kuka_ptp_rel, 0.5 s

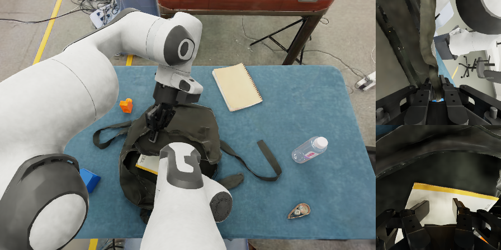R joints 78 22 -34 -142 144 166 41, 375 24 32, 38 35 -86, -8 94 34, 40. L joints 2 38 -30 -81 12 63 47, 452 84 233, -73 30 -62, -48 42 77, 9. Camera 216 -19 861, 39 1 -92, 1 -100 -1

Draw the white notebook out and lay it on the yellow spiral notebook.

R: PTP_REL {A1 0.34, A2 0.49, A3 -0.14, A4 0.41, A5 0.84, A6 -0.03, A7 0.00}
R: GRIP(50.1)
L: GRIP(0.2)
